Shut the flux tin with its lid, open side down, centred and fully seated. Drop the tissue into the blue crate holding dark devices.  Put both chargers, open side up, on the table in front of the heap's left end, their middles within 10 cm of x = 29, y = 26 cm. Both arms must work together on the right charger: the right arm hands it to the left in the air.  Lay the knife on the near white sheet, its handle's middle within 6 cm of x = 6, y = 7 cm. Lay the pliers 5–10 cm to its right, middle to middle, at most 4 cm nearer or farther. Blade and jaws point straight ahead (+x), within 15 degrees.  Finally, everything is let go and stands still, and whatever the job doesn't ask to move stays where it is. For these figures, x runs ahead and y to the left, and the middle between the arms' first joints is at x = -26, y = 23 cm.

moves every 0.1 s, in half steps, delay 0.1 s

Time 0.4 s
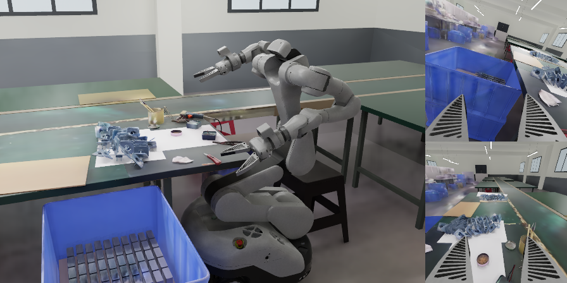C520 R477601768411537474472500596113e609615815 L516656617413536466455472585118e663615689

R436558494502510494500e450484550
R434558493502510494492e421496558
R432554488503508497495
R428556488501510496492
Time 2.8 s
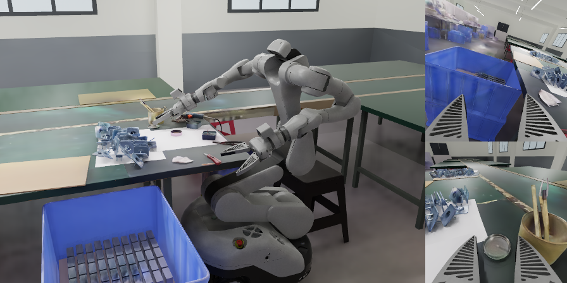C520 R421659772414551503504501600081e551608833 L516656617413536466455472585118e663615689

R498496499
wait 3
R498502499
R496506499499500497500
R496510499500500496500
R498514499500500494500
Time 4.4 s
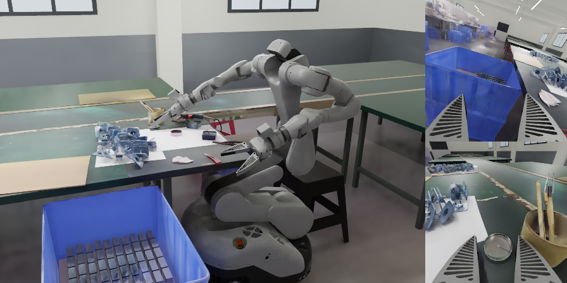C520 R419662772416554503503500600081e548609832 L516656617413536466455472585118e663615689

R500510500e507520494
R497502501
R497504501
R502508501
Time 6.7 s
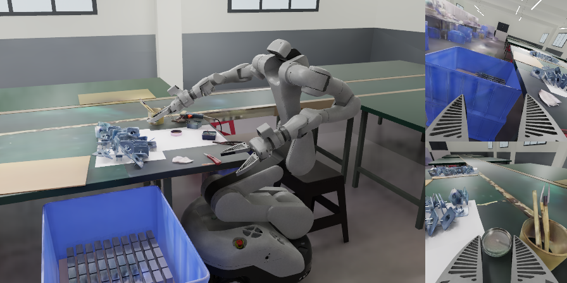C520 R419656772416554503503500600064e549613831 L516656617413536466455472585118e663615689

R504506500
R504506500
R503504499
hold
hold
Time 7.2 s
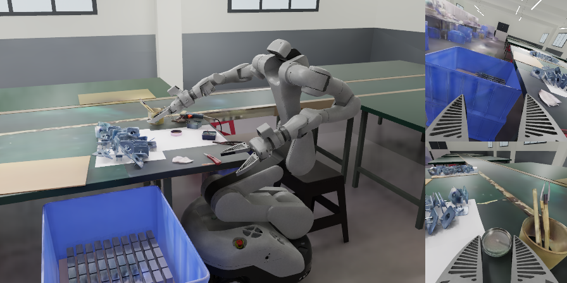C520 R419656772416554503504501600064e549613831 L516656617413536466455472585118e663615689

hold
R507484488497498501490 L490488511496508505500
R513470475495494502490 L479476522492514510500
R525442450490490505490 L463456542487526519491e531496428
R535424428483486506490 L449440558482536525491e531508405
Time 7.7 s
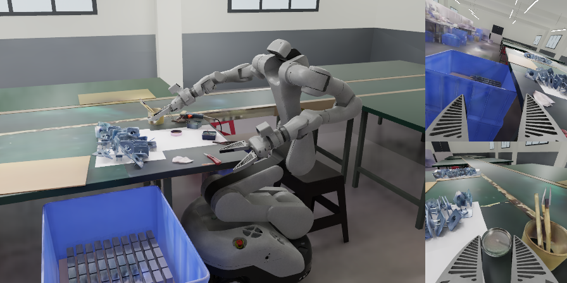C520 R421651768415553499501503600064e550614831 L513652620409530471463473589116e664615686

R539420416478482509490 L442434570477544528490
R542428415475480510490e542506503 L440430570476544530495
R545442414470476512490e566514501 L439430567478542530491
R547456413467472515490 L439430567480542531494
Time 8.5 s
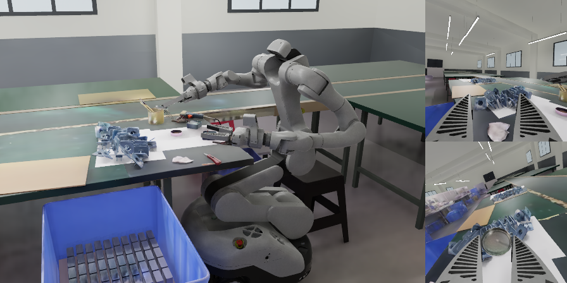C520 R440626728419524446459542581063e573623827 L489627650405489529529502596092e651636650

R537456422461470518490 L437456573476542531500
R535454423463470518490 L435460572476542531500
R535454421463472520490 L435468572476542531500
R535452421461472520490e484556456 L433472571476540531500
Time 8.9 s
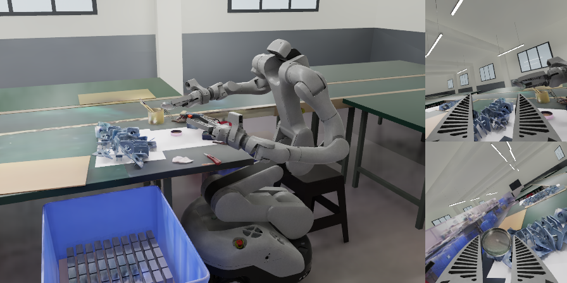C520 R448620713431501428440554559063e578628822 L479621664420478555552521583090e630646635

R523456443470478517490 L431476571476540531500
R509464463480486514490 L431476571476540531500
R502478484490494509490 L430474568475538533500
R497488497 L432474569477538532500e304446449
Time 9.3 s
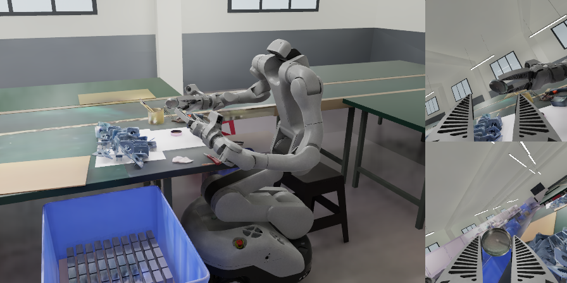C520 R454614701443482420428558538063e575636816 L467619680445475580567544560090e597649623

R497494501 L445476552484530526500e342436454
L458476523487518519500
L478484509494508511500
L491486501
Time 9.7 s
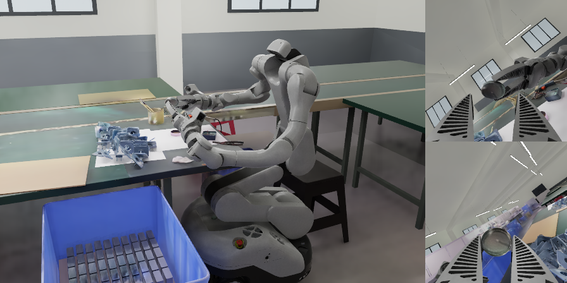C520 R453614701443480420427557538063e575636815 L457616690465478591568561541090e569640617

L500496500
hold
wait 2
L499498508
L496498516
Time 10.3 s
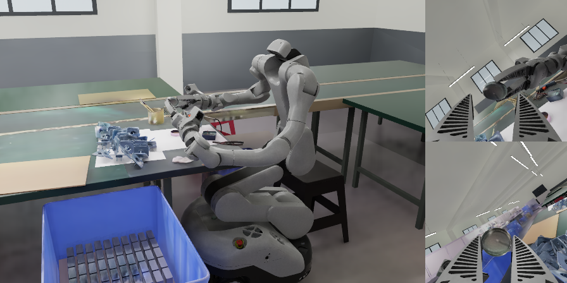C520 R453613701443480420427557538063e575637815 L457616691466477591568561541090e567639617

L490496533499500502494e492486486
L486494544497498501494e487482484
L485490529
L488492526
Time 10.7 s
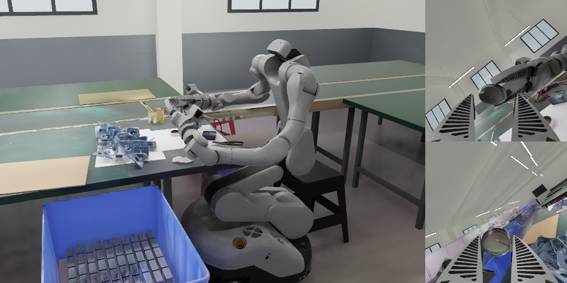C520 R453613701443480420427557538063e575637815 L455615698466477591568561541084e565637616

L492496521
L495496513e490484486
L495500507500500500468e491484484
L496496494499500502468
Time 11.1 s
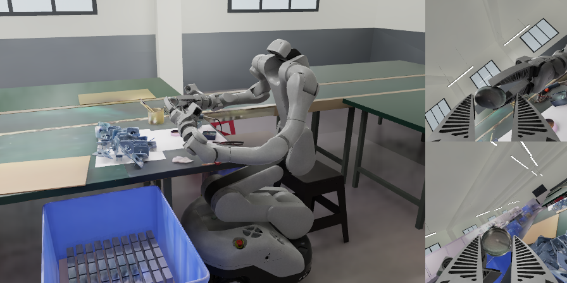C520 R453613701443480420427557538063e575637815 L454614701466477591568561541076e564637615

L502502501497500501484
L503504503498500499487
L503504503498500499487
L503504503498502499487
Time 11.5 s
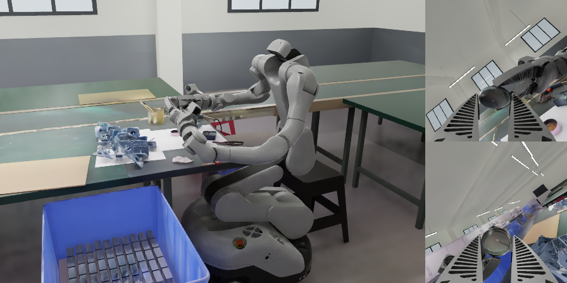C520 R454613701443480420427557538063e575637815 L453614700465477591568561542065e564635614

L503504503
L503504503
L503504503
L503504503
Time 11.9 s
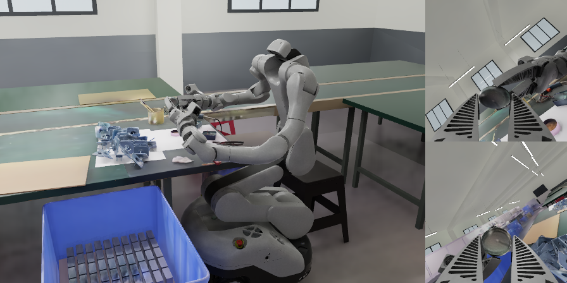C520 R454613701443480420427557538063e575637815 L453614700465477591568561541065e564635614

L503504503
L503504503
L503504503
L503504503
R497500501501502498526 L503504503
R497500501501502498526 L503504503
R499502502500500500517 L502504501
hold
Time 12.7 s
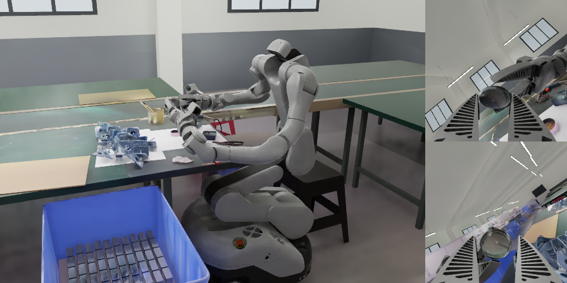C520 R453613701443480421427557538085e575637815 L454614701466478591568561540065e564635614

hold
hold
hold
R508498518
R517498536
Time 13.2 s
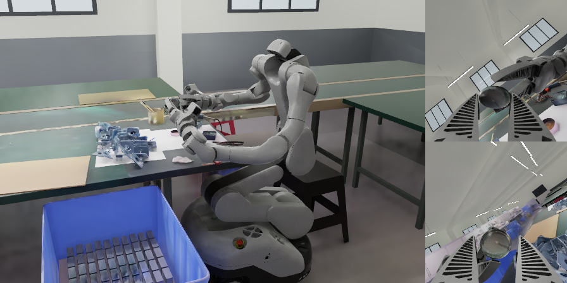C520 R453613703443480421427556539086e577635816 L454614701466478591568561540065e563635614

R537504567503498497500 L500504506493502506490
R549508593505498498500 L502508511487504512490
R553530599521494495500 L504516523474506524490e458460487
R546542600536490496500 L505520532464510534490e444446484
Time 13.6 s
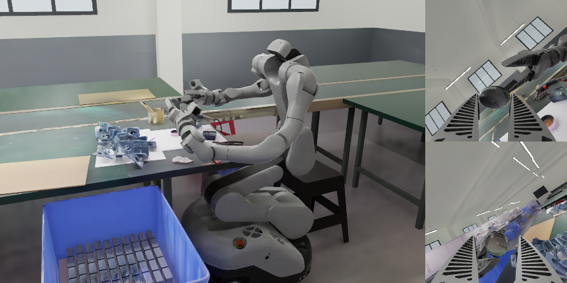C520 R459611717444482419425553540086e585626821 L455616703469481593565567535065e560633614

R544550593544484495505 L500516523460510539490
R539556596547484494505 L501516526460512539490
R537554595549486495500 L503518533461512537490
R537554595551486495500 L503518533463512537490e452438493
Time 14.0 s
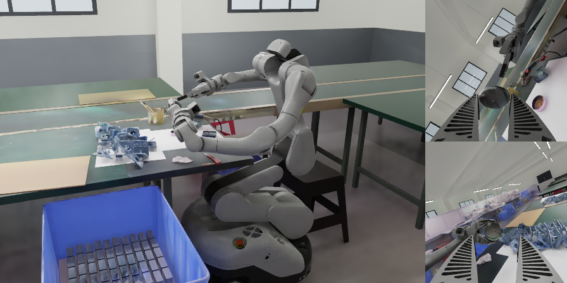C520 R467617738452508413421538547090e591609829 L455621709479501598548587509065e550623612

R537552597551484495500 L505518534463514537490e457436490
R537550601550484497500 L500514523460512539490
R535546600550486497506e494454515 L500512528460512539490
R535544600550486497506 L506514534462514539490
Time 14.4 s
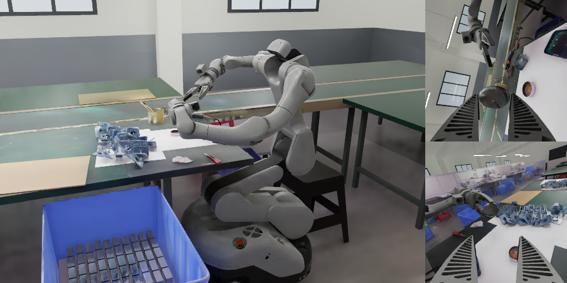C520 R474626760462543418414517549092e590594834 L456627715485527595521595476065e541612612

R533540600549486499505 L506514536463514537490
R533540600549486499500 L506514536463514537490e479462499
R527530572535490498500 L506514534463514537490e482460498
R518522549524492498500e497492501 L502514529462512539490
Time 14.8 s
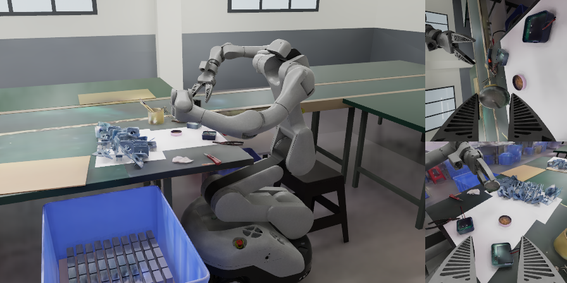C520 R480632777468566431410503544096e590587836 L457631722485546588497589454065e537607614

R510512525511496500500e496506500 L503514533462512539490
R502502507 L504518536461512537490
L504516536461514537490e477460511
L503516533463514537490e475454510
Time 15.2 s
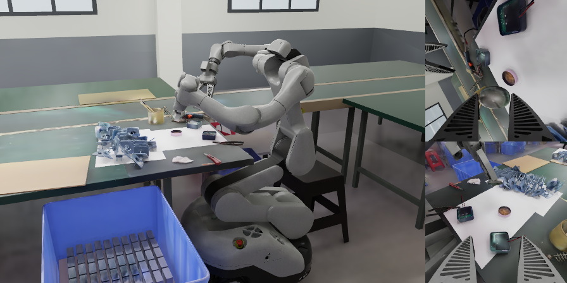C520 R481634782470571436409500542096e590586836 L458636728478563574472568433065e534603616

L500508530463512537490
L501510532463512537490
L501512537463512537490
L501514537462514539490e471446532
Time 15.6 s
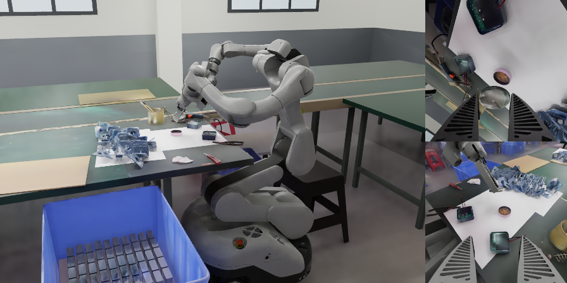C520 R482634782470571436409500542096e590586836 L458641733466575557452538421065e529595620

L496520533466512534490e474444531
L486518527471510532490
L483532523478508524490
L485542522485506518490e488494527
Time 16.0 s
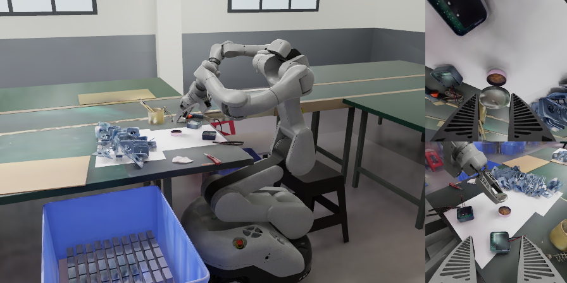C520 R482634782470571436409500542096e590586836 L457647738452577542441507420065e524589627

L493538514493504508490e493492512
L493522508
L493514502
L497512501
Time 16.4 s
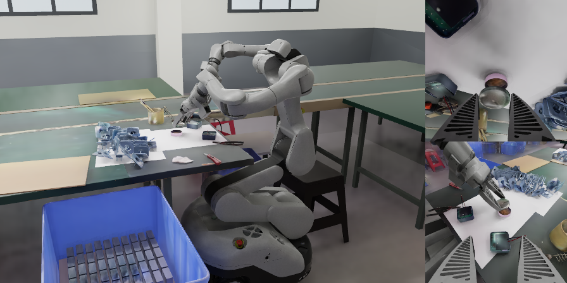C520 R482634782470571436409500542096e590586836 L456654741450577539438500421065e522588630

L498506499e499492497
Le499490497
L496496500
hold
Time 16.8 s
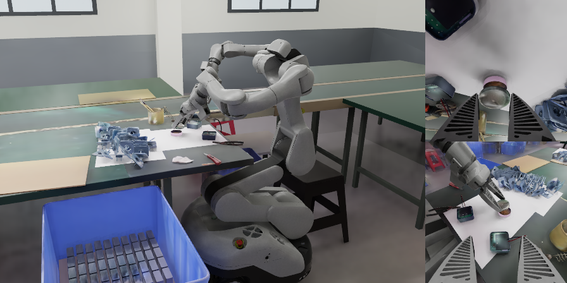C520 R482634782470571436409500542096e590586836 L455655740449577539439500421065e522588630

hold
hold
hold
hold
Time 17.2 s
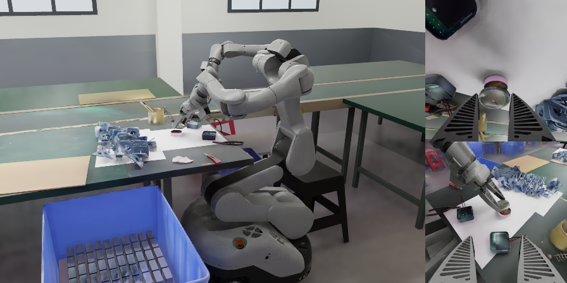C520 R482634782470571436409500542096e590586836 L455655741449577539439500421065e522588630

hold
L496504500499500502490
L493508502
L494510504
L494512504
L493512502
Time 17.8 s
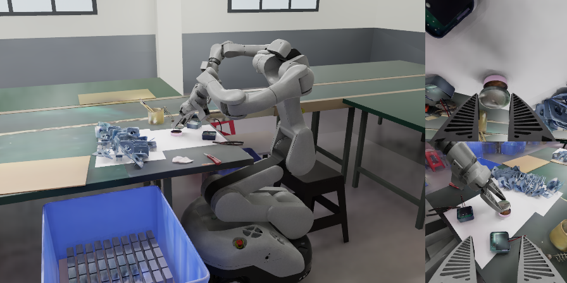C520 R482634782470571436409500542096e590586836 L454656742449576539438499421065e522589630

L493512502
L496512500e500494500
L498514499e501496498
L495508496
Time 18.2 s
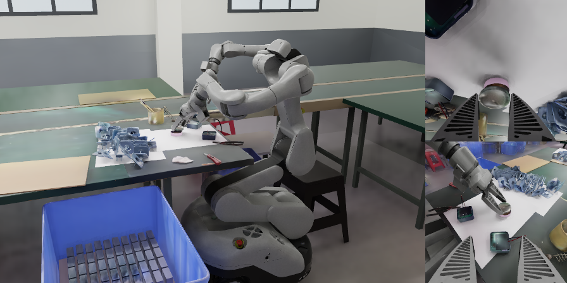C520 R482634782470571436409500542096e590586836 L454659742449576540438499421065e522589631

L497510497
L499514497
L499514497
L499512497
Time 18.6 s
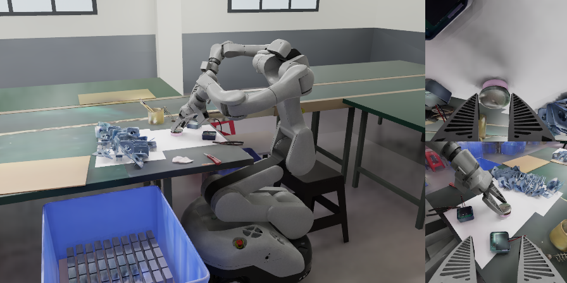C520 R482634782470571436409500542096e590586836 L453660742449576539438499421065e522589631

L498510499
L495508502
L492504504
L492502504
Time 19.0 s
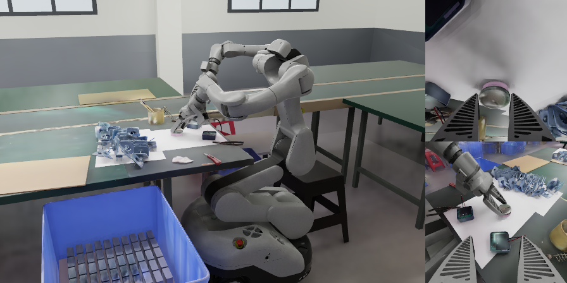C520 R482634782470571436409500542096e590586836 L453662742449576539438499421065e522590632

L492502504496500499490
L493504502493500495490
L496504500495500492490
L498504499495500492490
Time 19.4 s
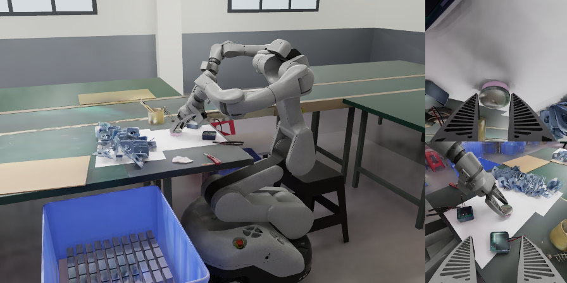C520 R482634782470571436409500542096e590586836 L451662743451578537438499421065e521587635

L498504499493500491490
L499502502493502491490
L497502501492502493490
L502504501493500491490
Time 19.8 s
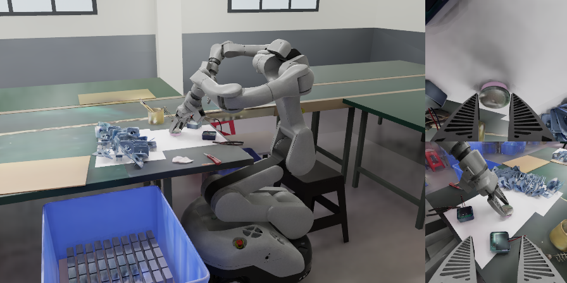C520 R482634782470571436409500542096e590586836 L451663743455582534438499421065e519583640

L502504501493500491490
L500502500494500493490
L502504501495500492490
L504506500495500492490
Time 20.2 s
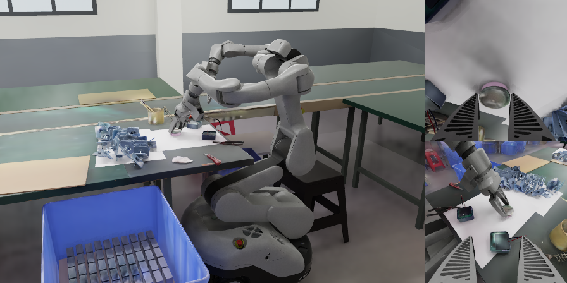C520 R482634782470571436409500542096e590586836 L450663744459586531438499421065e518579645

L505506498496500494490
L505504498
L506506496e500486500
L508508496e501486498
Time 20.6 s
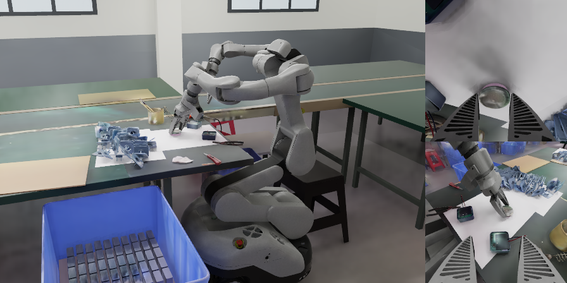C520 R482634782470571436409500542096e590586836 L451664744461587529438499421065e518577648

L500500500
hold
hold
L503502497
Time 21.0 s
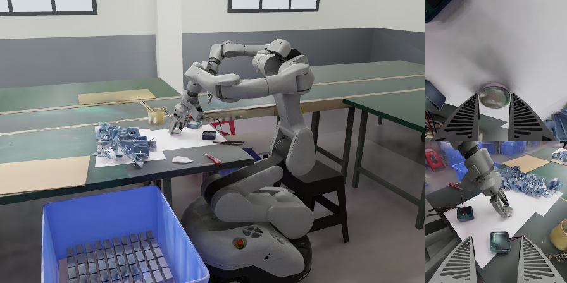C520 R482634782470571436409500542096e590586836 L450664744461587529438499421065e518575648

L503502497
L503502499500500500516
L503502499500500500516
L503502499500500500513
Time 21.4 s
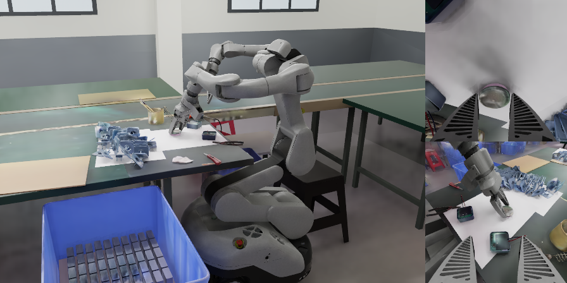C520 R482634782470571436409500542096e590586836 L451664744461588529438499421072e518575648

L500500500
hold
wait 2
L502476494498498499500
L502452488497496497500
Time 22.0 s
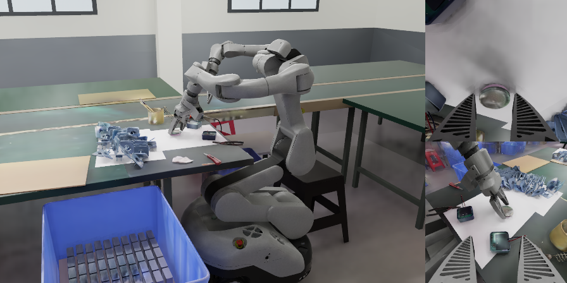C520 R482634782470571436409500542096e590586836 L451664743462588529439499421078e518574648

L504436465496496494500
L507434441495494492500
L508456409493494491500
L513474390492494493500e520446435
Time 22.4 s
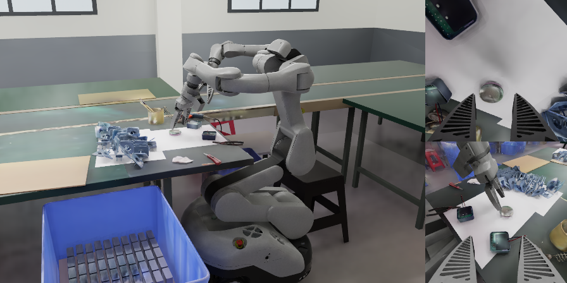C520 R482634782470571436409500542096e590586836 L455653733467591524441501419078e519566643

L519488379492494493500e527448422
L515486378494492493500
L517490378495492492500
L523496374495494492500
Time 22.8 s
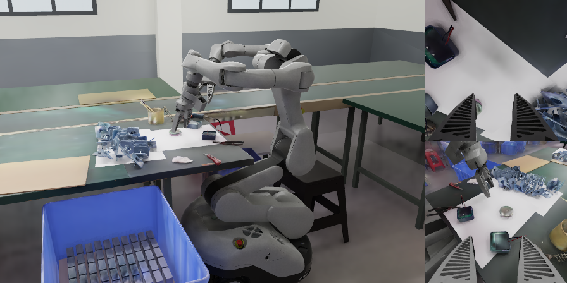C520 R482634782470571436409500542096e590586836 L459652713472594519444500417078e523559631

L522496376495494492500e541464434
L525498375493494491500e543460441
L521488380494494493500
L525492379495494492500
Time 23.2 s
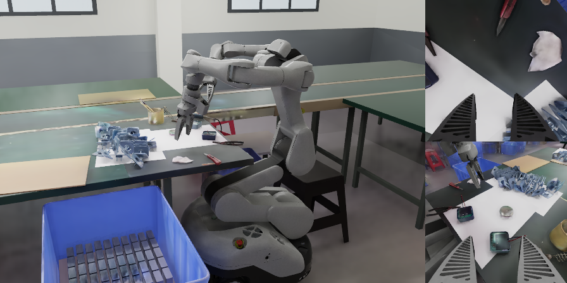C520 R482634782470571436409500542096e590586836 L465652685478597513448500415078e531554617

L526498384495494490500
L526498390495494492500
L522504401495494492500e533484468
L520508411496494492500e529486474
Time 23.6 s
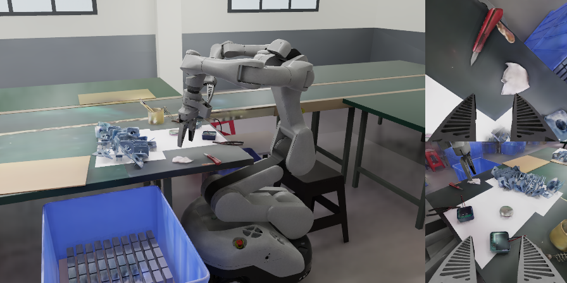C520 R482634782470571436409500542096e590586836 L471654664485598509451500413078e538553609

L508522433497494497500
L506540449497496497500
L505538476
L502526494
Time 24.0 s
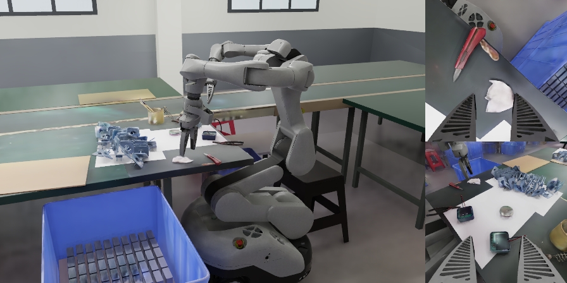C520 R482634782470571436409500542096e590586836 L473658654487599506453500412078e540553606

L498512499e500490504
L498504499e500484504
L492492499
L492494499
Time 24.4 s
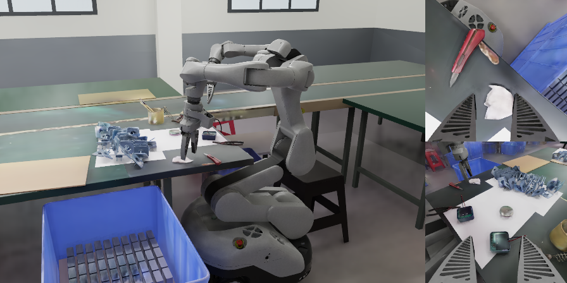C520 R482634782470571436409500542096e590586836 L474661653488599507453500412078e540554606

L494496500
L494496500
L496498500
hold
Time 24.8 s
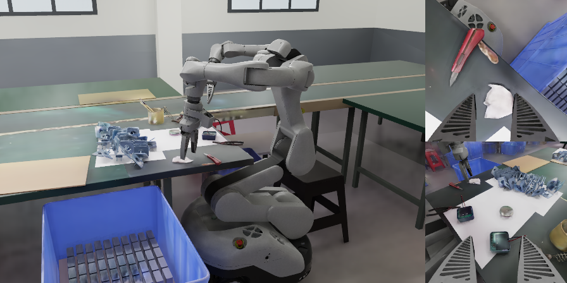C520 R482634782470571436409500542096e590586836 L473661653488599506453500412078e540554606

hold
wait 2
L499504497
L498508495500498500500
L500512494
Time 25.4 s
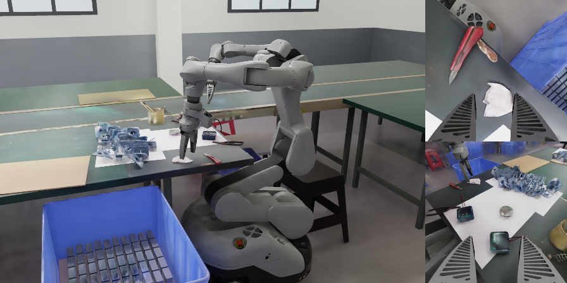C520 R482634782470571436409500542096e590586836 L472661653487599506453500412078e540553606

L499514491500496500500e502484505
L499514491e502478507
L495502492
L496506492499498502500
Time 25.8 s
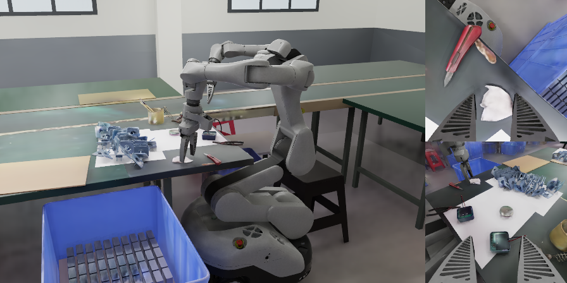C520 R482634782470571436409500542096e590586836 L472664652487599506455500411078e541552606

L502508494
L503512497e498482510
L503514497e497480514
L496502500
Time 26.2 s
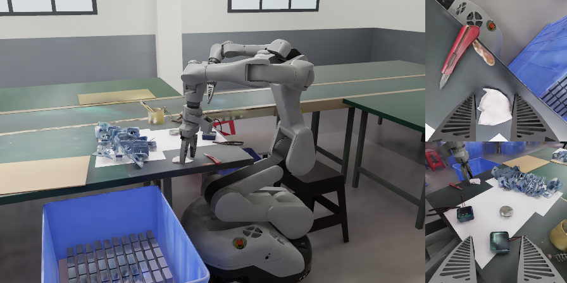C520 R482634782470571436409500542096e590586836 L472666651487599506456500410078e541551606

hold
L504506500
L504506500e497480514
L503506499e496476518
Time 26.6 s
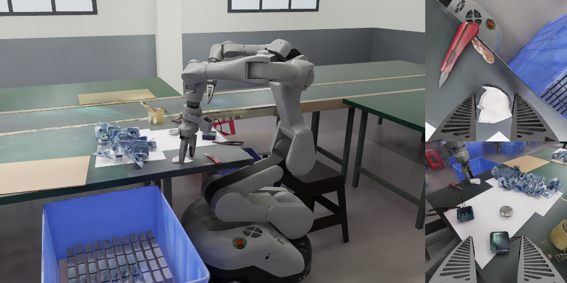C520 R482634782470571436409500542096e590586836 L473667651487599506456500410078e541549607

L495496502
hold
L503504499
L503506499e497484514
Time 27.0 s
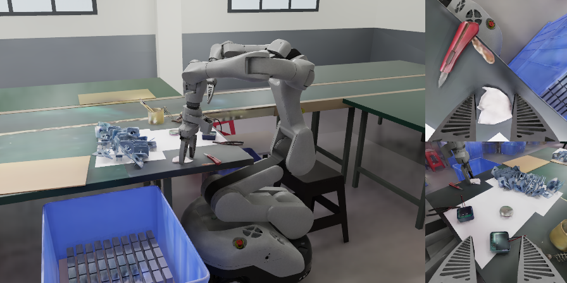C520 R482634782470571436409500542096e590586836 L472666651486599506456499410079e541546609

L503506499e496480516
L500500500
L500500500
L501498498
